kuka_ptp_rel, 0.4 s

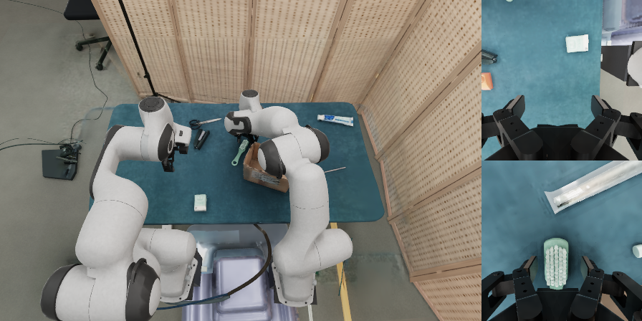R joints 16 40 3 -99 3 133 -6, 598 -33 27, -13 3 -99, -39 -92 2, 56. L joints 0 -42 -1 -153 0 112 45, 329 245 315, 1 2 -100, -100 3 -1, 85. Camera -168 -12 1241, 48 0 -88, 3 -100 2

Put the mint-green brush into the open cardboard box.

R: PTP_REL {A1 0.01, A2 0.23, A3 0.04, A4 0.02, A5 -0.08, A6 0.22, A7 0.06}
